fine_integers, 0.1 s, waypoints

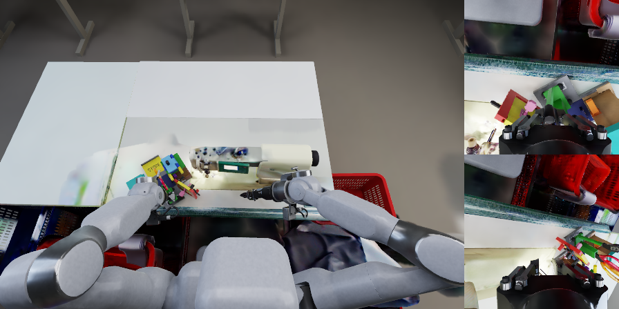R 346 -42 208, 17 62 -77, -31 77 55, 21. L 344 270 155, 26 3 -97, -9 100 0, 16. Camera 59 -20 1171, 43 3 -90, 2 -100 -2
34570,-4237,20751,-3543,27057,9135,2115,34405,26976,15451,-1361,28763,218,1613

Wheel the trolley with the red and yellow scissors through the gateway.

34574,-4231,20746,-3531,27063,9262,2142,34218,26944,14924,-1365,28812,173,0
